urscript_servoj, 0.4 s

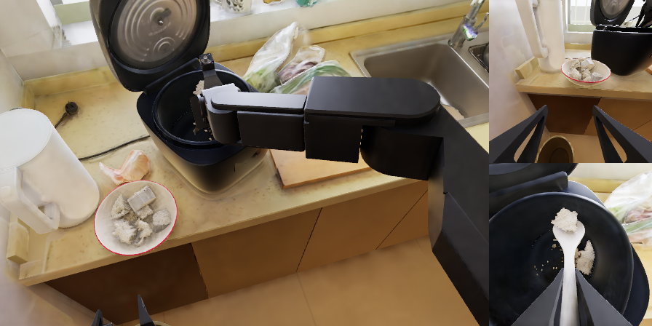R joints -80 4 97 -62 -99 -58 34, 646 -12 185, 61 -3 -79, 0 -100 4, 16. L joints -28 1 10 119 4 -5 -15, 307 253 89, 97 7 -24, 7 -100 0, 70. Camera 113 71 773, 54 -15 -83, -27 -96 0
servoj([-1.4041, 0.0721, 1.6918, -1.0877, -1.7268, -1.0185, 0.6013]) # right
rq_move(214) # right
servoj([-0.4961, 0.0113, 0.1737, 2.0760, 0.0707, -0.0873, -0.2601]) # left
rq_move(75) # left

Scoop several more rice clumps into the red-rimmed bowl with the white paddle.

servoj([-1.3748, 0.2736, 1.6869, -1.4071, -1.6097, -0.9506, 0.3749]) # right
rq_move(255) # right
